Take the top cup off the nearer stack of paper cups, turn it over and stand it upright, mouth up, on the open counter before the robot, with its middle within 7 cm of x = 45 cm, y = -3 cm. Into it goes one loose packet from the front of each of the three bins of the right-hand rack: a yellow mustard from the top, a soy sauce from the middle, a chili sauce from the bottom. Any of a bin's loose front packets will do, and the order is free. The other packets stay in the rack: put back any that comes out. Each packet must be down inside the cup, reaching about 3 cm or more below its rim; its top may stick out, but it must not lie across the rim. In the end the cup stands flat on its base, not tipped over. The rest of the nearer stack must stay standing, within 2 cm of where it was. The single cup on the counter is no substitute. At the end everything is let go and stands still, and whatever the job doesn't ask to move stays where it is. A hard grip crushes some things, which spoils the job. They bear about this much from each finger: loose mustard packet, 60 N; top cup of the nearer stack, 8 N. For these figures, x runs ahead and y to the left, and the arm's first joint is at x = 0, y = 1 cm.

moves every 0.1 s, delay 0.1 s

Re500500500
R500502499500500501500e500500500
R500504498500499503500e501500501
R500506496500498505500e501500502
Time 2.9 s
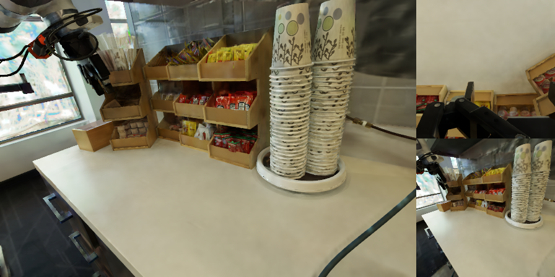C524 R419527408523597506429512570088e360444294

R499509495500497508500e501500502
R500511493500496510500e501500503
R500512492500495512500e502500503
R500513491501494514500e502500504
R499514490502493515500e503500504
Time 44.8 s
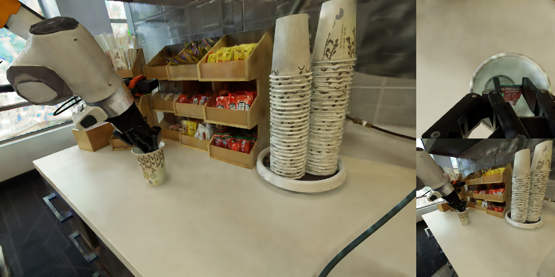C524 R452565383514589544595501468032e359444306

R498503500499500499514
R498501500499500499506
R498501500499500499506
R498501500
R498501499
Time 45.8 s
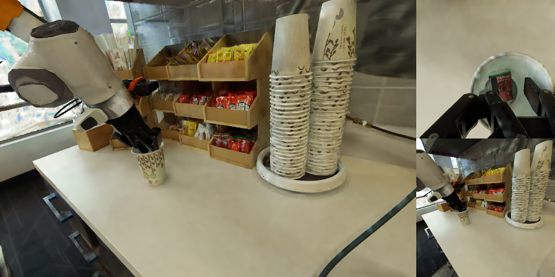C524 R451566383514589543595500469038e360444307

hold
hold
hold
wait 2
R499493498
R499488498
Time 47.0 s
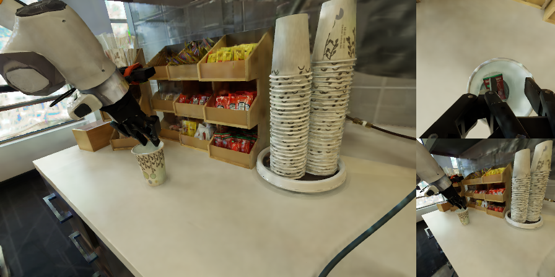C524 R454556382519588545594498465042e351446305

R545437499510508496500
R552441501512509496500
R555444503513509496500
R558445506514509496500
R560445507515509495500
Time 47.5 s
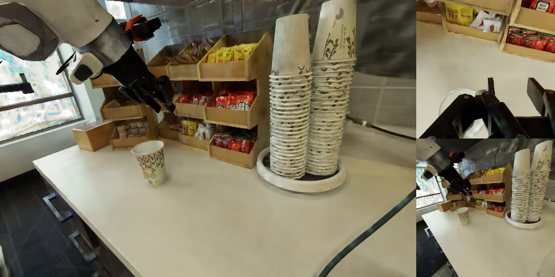C524 R470533381533579552588494453045e346447305

R563446508515510494500
R565447507515510494500
R567448507514509494500
R568447506514509494500
R565452506513509494500
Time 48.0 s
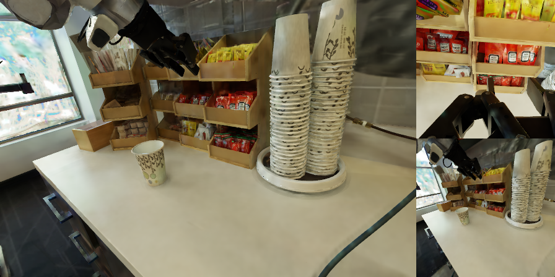C524 R489512382547566558580496440045e352446306

R562456505512508494500
R550468505510506496500
R540478504508504497500
R529489503505502499500
R521495502
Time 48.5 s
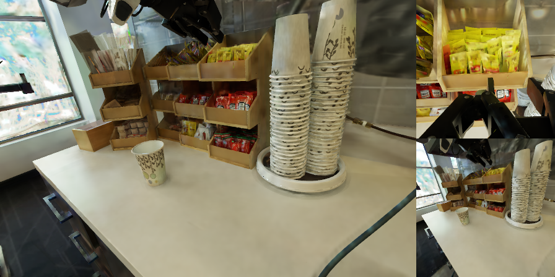C524 R504498383557556561574499433045e360444307

R516499501
R514500500
R513501500
R512501499
R511501499
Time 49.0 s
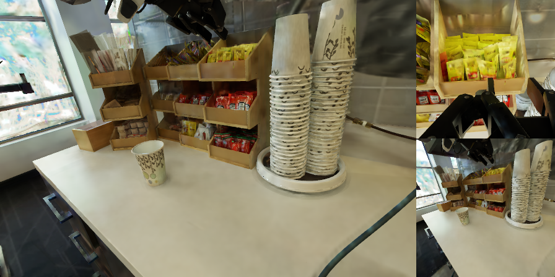C524 R506497384557555561573500432045e363444307

R509501499
R506500500
R502500500
hold
R497499500
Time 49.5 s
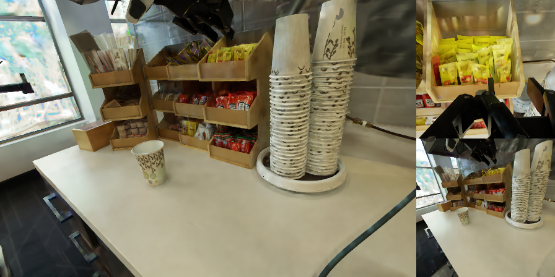C524 R509497384557554562574500432045e366444307

R497499500
R497499500
R497499500
R497499500
R497499500
R497499500
R497500500
R497501500
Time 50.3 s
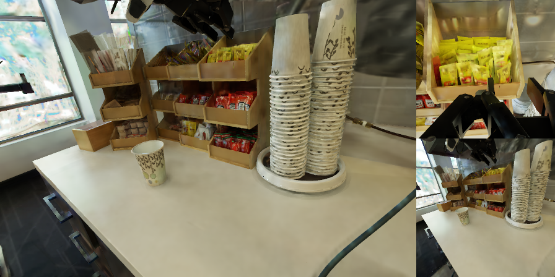C524 R509497384557554562574500432045e366444307

R497502500
R498503499
R498503499
R498502499
R499501499
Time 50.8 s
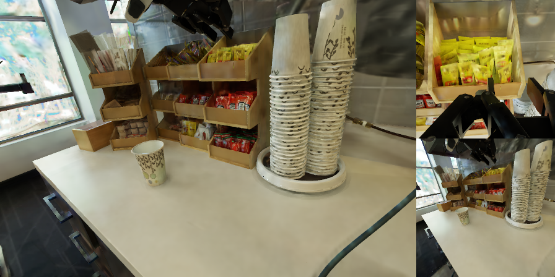C524 R508497384557554562574500432045e366444307

hold
hold
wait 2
R502503503500502500481
R504506505501503499481
R509513512502507498483
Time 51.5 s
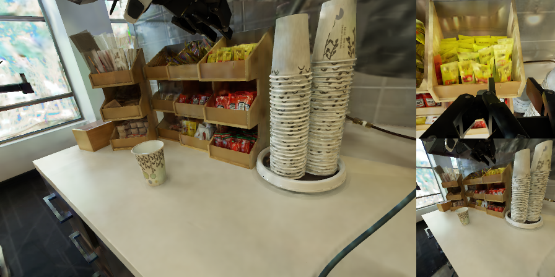C524 R508497384557554562573499432039e366444307

R513520518503510497492
R513519517502508498500
R516520518501507498500
R519516516501505498500
R520510514501504498500
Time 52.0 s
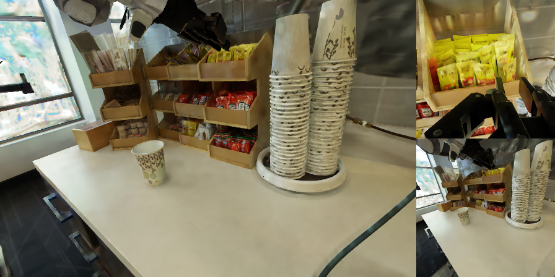C524 R509503387565551556566500425026e370444308

R521507515501502498500
R521505514
R520503514
R519503513
R518503513
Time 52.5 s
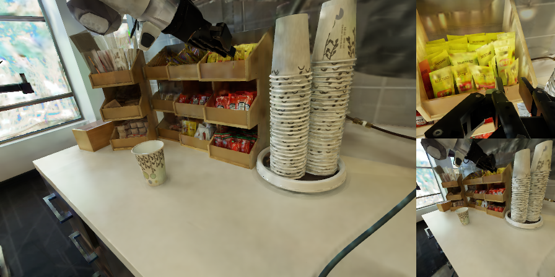C524 R512506390567551554563500423026e376445309

R518503513
R516501511
R515501510
R514500510
R512499509
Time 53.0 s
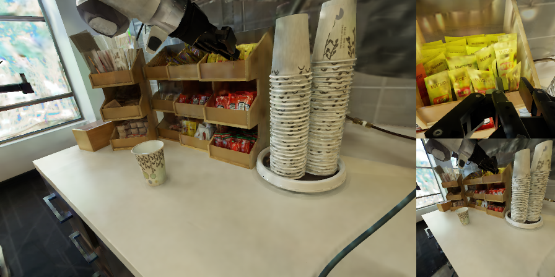C524 R515508392567551555563500423026e381445309

R511499508
R510498507
R510498506
R510498506501500499474
R509498506501500499474
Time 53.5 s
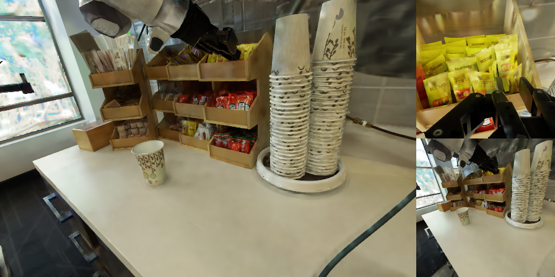C524 R515508393567551555564500423025e382445309

R509498505501500499476
R507499504500500499486
R504500502500500500495
R501502502
R499502502
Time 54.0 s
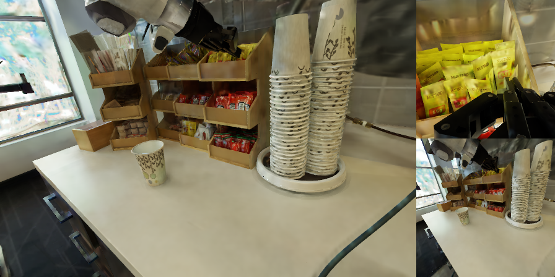C524 R518507394568549555563499422005e384446310

R499502502
R499502502
R499502502
R499502502
R499502502
R499502502
R499502502
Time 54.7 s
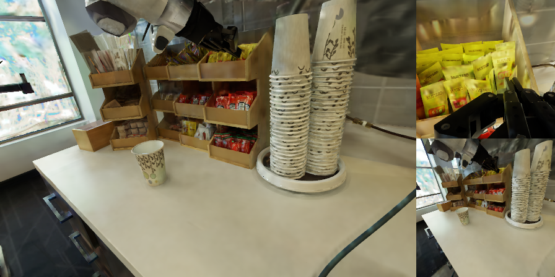C524 R518507394568549555563498423004e384446310

R499502501
R498502501
R498502501
R498502501
R498502501
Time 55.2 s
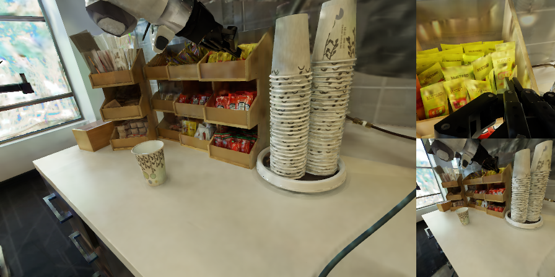C524 R518507394568549555563499423004e385446310

R498502501
R498499501
R497495501
R495483500
R493472499499498501497
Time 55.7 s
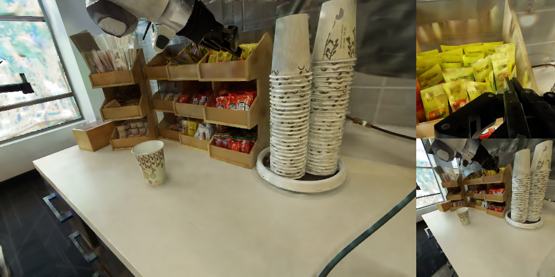C524 R518506394568550555563499422004e384446310

R485462493498497503500
R477454486497496504500
R463459477497497503500
R451469469497498502500
R449482466497500501500
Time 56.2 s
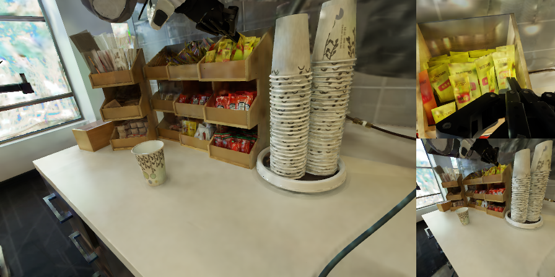C524 R517497395563553557567501426000e378445309

R448501466496499502500
R448514468495497502500
R448522471495495502500
R449527476494492502500
R450528480494491502500
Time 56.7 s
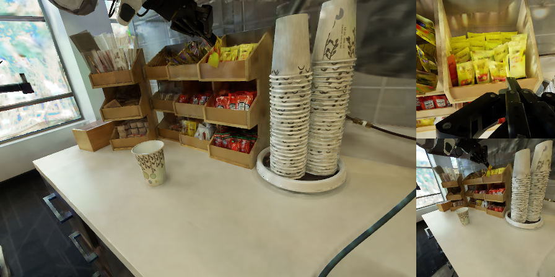C524 R502499389558558557570500429000e362444308

R451528483494490502500
R462519485496492501500
R462519485496492501500
R461520486496491501500
R457524487495490502500
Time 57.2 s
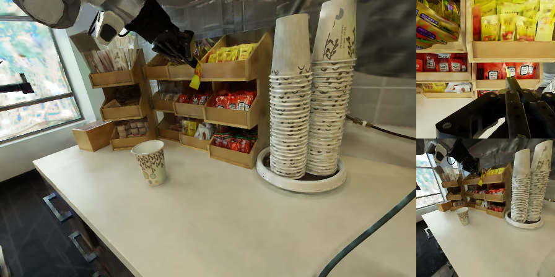C524 R489511387549565558578498437000e354445306

R465517487497492501500
R464518487497492501500
R462519487497491501500
R458524488496490502500
R465517488497492501500
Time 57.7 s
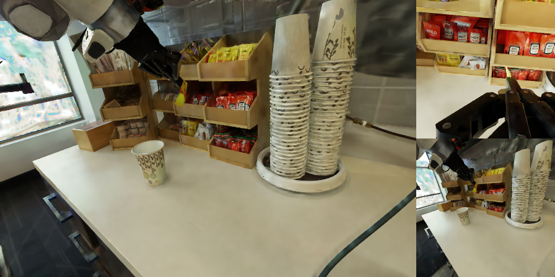C524 R478521387539571558584498446000e350446305

R464517488497492501500
R463519488497491501500
R459524488496490501500
R466517488497492500500
R468516489497493500500
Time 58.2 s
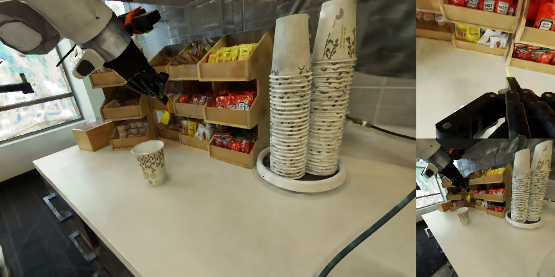C524 R466532386529576557589499455000e346447303

R470514489498493500500
R471513490498493500500
R474512490498494500500
R477509491499495499500
R481506491499496499500
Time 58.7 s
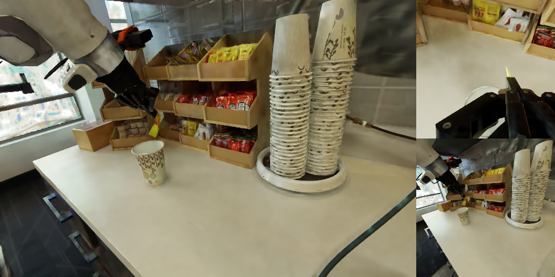C524 R458539385522580556593500462000e344447302

R483503491500496498500
R485502491500496498500
R486501491500497498500
R486501492500497499500
R486501492500497499500
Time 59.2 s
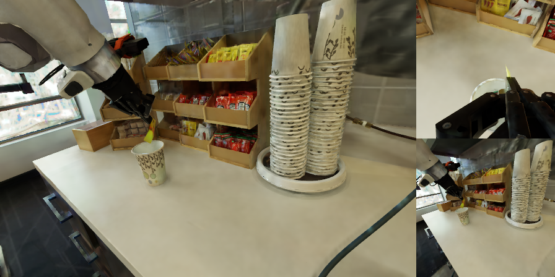C524 R454542385520581555594500466000e343448302

R488500492500497498500
R491498492501498498500
R493496492
R494495492
R494494492
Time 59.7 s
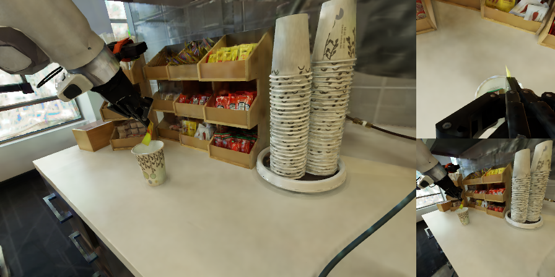C524 R452544385518582555594501467000e342448302

R494494492
R495494493
R496494494
R498496496
R499498499
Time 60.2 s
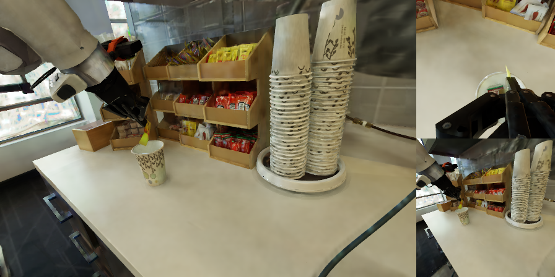C524 R451543383519581555595499468000e339449301

hold
R501501502
R501502502
R502502502
R502502502
R502502502
R502501502
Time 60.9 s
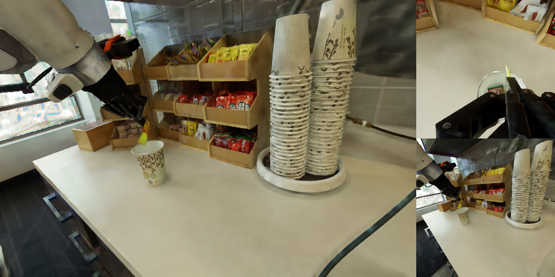C524 R450542382519581556595499468000e338449301

R502500502
R502499502
R502498502
R502498502
R502498501
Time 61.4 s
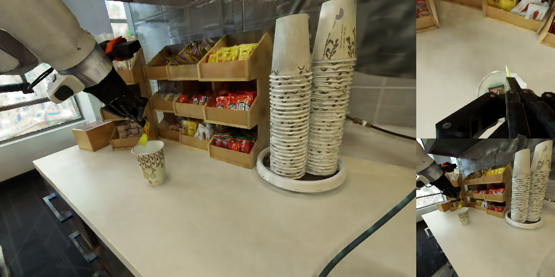C524 R450543383519581556595500468000e338449301

hold
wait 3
R500505499
R500510499
R500522499498500500500
R500534499497500500500
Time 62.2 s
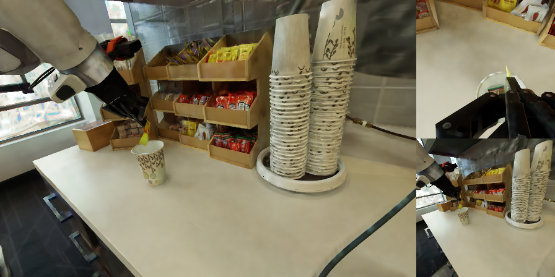C524 R451543383519581556595500469000e340449301

R499542499496501501500
R498543499496501501500
R498538499497501501500
R499526499
R499521499
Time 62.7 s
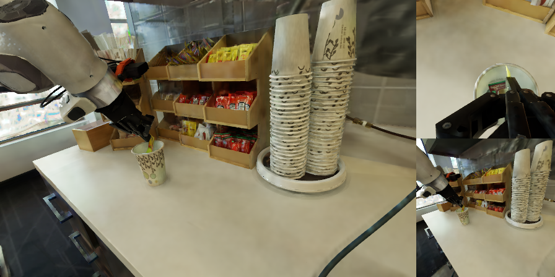C524 R451555383518582554595501468000e348446304

R499517499
R499515500
R498514500
R499513500
R499510500
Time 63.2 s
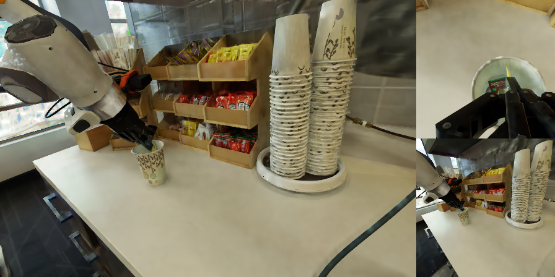C524 R451561383517583554595501468000e354445305

R499509500
R499509501
R499508501
R499505502
R499503502
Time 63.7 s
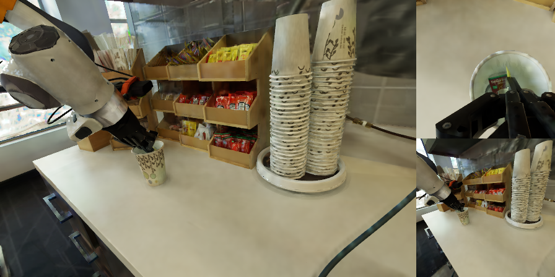C524 R451565382517583553595501468000e357445306

R500500502500500498518
R500499502500500498518
R500499502500500499516
R499499501499500499507
hold
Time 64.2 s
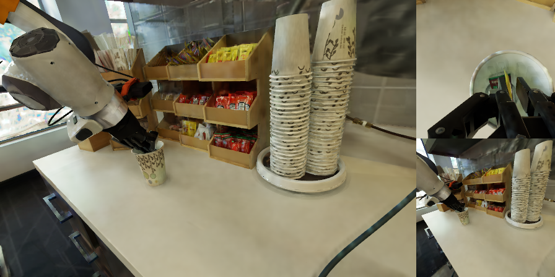C524 R451565383518583553595500469019e358444306

hold
hold
hold
hold
hold
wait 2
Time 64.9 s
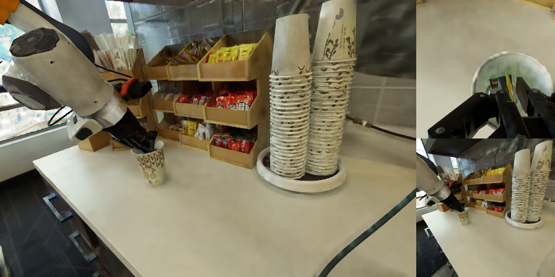C524 R451565383518583553595499469018e358445306

hold
hold
hold
R500494498
R500489497
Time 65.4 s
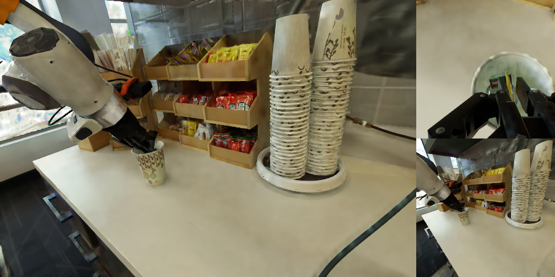C524 R451565383518583553595499468018e357445306

R502477497501501499500
R504466498503501499500
R514458500506503498540
R524453503510505496540
R534459507512507495540
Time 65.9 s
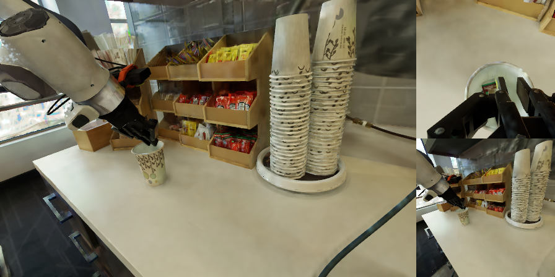C524 R455556383523581554593497465024e352445305

R539467511514508495536
R540476513514508494528
R545481514514508493519
R548484515514508493510
R549487515513508494500
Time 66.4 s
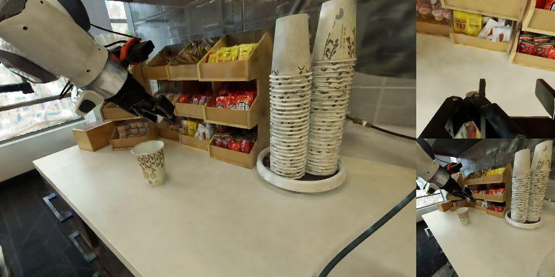C524 R465543385535570562589496454063e351446304

R552487514513509493500
R553488514512509493500
R550489513511509493500
R540494511508506495500
R534496510506505496500
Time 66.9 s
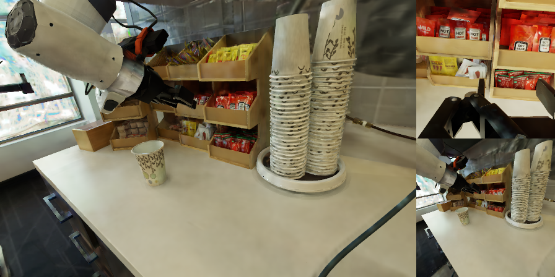C524 R482535390549554569582498443065e363444307

R529497509505505497500
R526497509504505497500
R523498507504504497500
R521500506503504497500
R518501504502503498500
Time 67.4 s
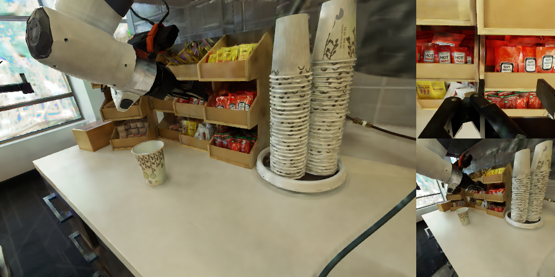C524 R490532393555546570579499438065e370444308

R517502504502503498500
R516502504502503498500
R515502504502503498500
R514503504
R511504503
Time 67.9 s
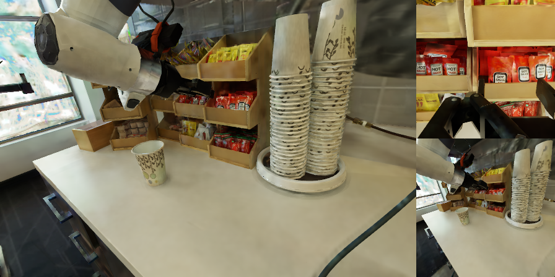C524 R494530394558542569577500436065e373444308

R509505503
R507506502
R506506502
R506506501
R506506501
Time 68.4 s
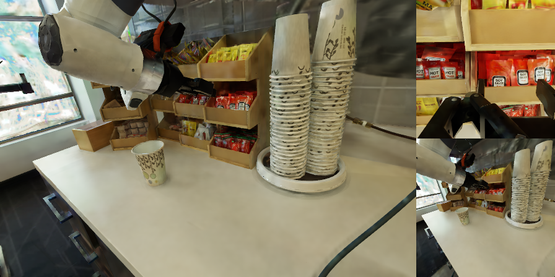C524 R495530394559542569576500435065e374444308

R505506500
R504505500
R502503500
hold
hold
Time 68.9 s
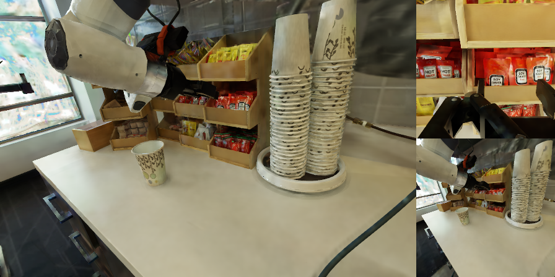C524 R496532394559542569576500435065e377445308

R499498500
R499498500
hold
hold
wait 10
R499501499
